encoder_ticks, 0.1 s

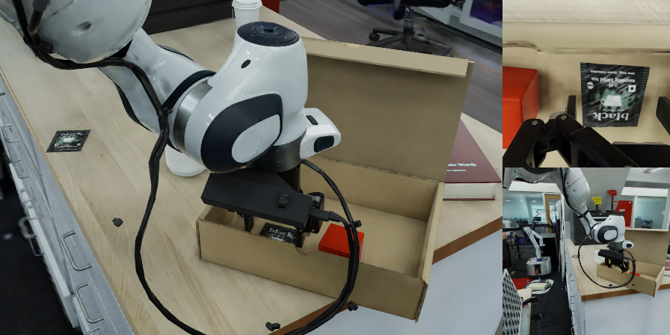R joints 3 26 3 -116 4 151 -24, 631 79 22, 12 6 -99, -45 89 0, 78. Camera 196 -361 590, 54 61 -58, 75 -66 0
2087,2349,2086,729,2096,3761,1775,78

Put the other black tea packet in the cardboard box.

2088,2310,2087,724,2095,3728,1778,78
